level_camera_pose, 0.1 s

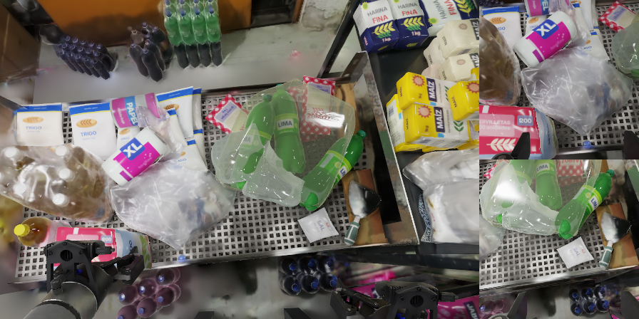R 239 653 -57, -3 89 46, 100 5 -4, 87. L -260 669 5, -1 89 46, 100 0 3, 87. Camera 1082, 0 96 29, 100 0 0
R560663236497589546600505496087 L435667251499589546600500503087

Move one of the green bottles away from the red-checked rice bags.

R563671258496593536598511482087
